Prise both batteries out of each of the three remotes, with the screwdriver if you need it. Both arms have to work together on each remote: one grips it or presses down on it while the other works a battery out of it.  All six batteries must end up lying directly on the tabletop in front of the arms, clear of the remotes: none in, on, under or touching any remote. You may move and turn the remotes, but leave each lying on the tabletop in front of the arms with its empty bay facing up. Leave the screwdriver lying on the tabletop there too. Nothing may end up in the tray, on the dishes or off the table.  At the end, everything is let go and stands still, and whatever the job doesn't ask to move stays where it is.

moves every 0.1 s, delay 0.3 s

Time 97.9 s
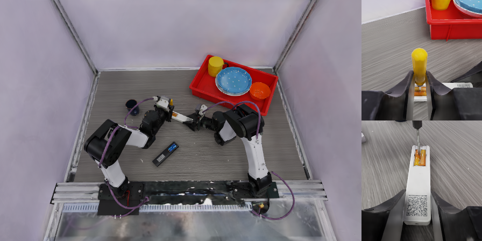C560 R501734387409507542542501591035 L485710395545509589589500454015

R511549484481501489490 L504544485485504505490
R511549484481501489490 L498547487485501508490
R511549484481501489490 L495550488484500509490
R511549484481501489490 L492552488484499510490
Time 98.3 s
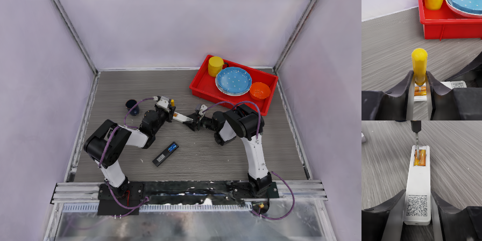C560 R501734387409507542542501591035 L487710394549509587587497451015

R511549484481501489490 L490553489483498511490
R511550484481501489490 L489555488483498512490
R511550484481501489490 L488557488482497513490
R511549484481501489490 L487559488482497514490
